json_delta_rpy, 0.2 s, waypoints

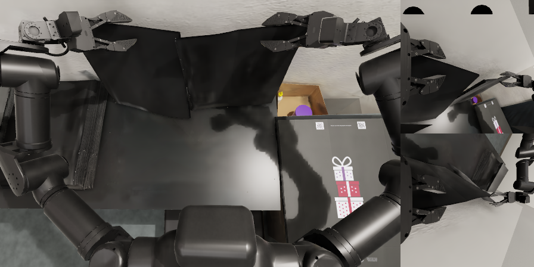R 594 -156 483, 36 79 -50, 84 -4 53, 40. L 618 238 480, 48 -70 -53, -82 -13 -56, 48. Camera 145 -7 1083, 26 6 -96, 1 -100 -6

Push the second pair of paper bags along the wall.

{"right": {"position": {"x": 23.0, "y": -0.7, "z": -4.4}, "rotation": {"roll": 0.7, "pitch": 2.3, "yaw": -1.0}, "grip": 0.42}, "left": {"position": {"x": 19.3, "y": -0.2, "z": -3.0}, "rotation": {"roll": 1.3, "pitch": 2.7, "yaw": 1.5}, "grip": 0.44}}
